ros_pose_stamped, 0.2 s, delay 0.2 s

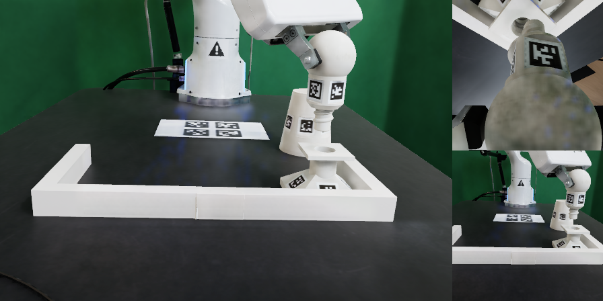R 583 94 174, 41 42 -81, -67 75 5, 60. Camera 1092 -71 212, -95 9 -30, 8 100 5
pose: {position: {x: 0.5833, y: 0.0942, z: 0.1735}, orientation: {x: -0.332, y: 0.891, z: 0.131, w: 0.282}}
gripper: {position: 0.0596}

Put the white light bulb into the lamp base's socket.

pose: {position: {x: 0.6006, y: 0.0967, z: 0.1631}, orientation: {x: -0.363, y: 0.878, z: 0.119, w: 0.287}}
gripper: {position: 0.0183}
